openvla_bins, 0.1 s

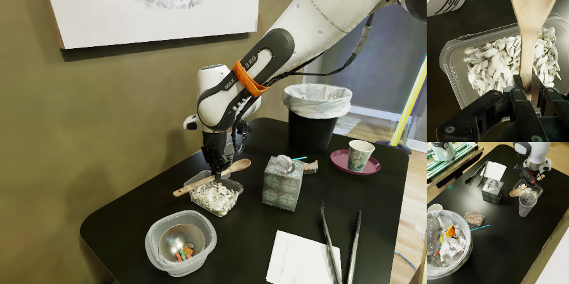R 9 107 758, 4 89 46, 56 36 -74, 16. Camera 562, -3 -89 -46

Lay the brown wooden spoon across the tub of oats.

128 132 129 128 128 128 0
